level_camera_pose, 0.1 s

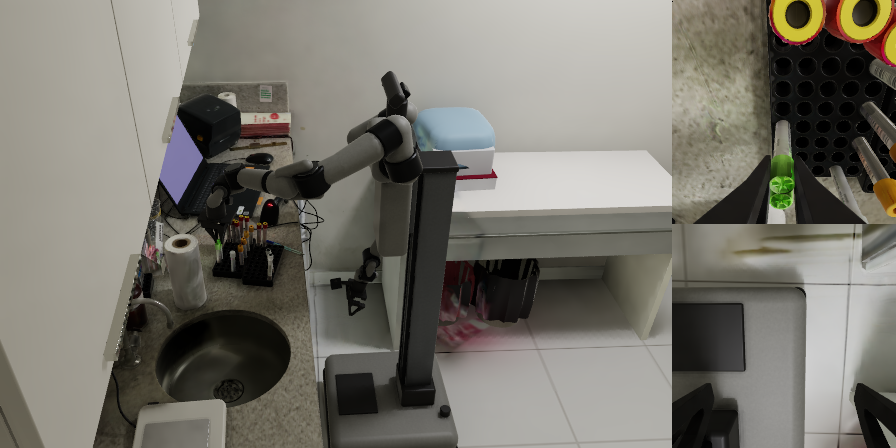R 56 1650 1852, -30 95 -2, -7 0 100, 89. L -357 1136 1574, 0 100 -3, 99 0 -14, 14. Base. Camera 1224, 0 56 83, 100 0 0
R514913713470595498493500600089 L411784644500600497599500486014 B500500500

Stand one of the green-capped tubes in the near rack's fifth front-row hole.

L411782644499600496599500486009
